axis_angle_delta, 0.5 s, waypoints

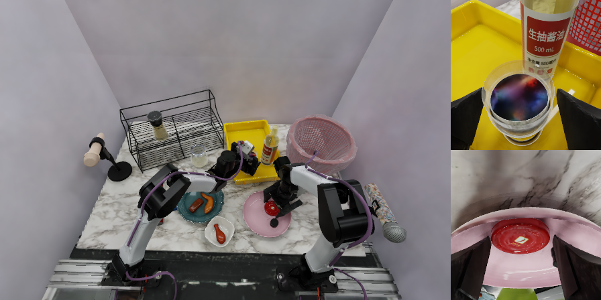R 257 -219 18, -2 0 -100, -86 -52 2, 77. L 464 -130 98, 72 -68 -11, -69 -73 0, 87. Camera -104 -24 846, 63 1 -78, 2 -100 0

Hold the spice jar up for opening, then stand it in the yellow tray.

right position: 0.3 0.0 6.3; rotation: -0.01 -0.12 0.99 0.6; gripper: 7.7
left position: -5.1 6.5 2.8; rotation: 0.06 0.23 0.97 9.8; gripper: 8.7
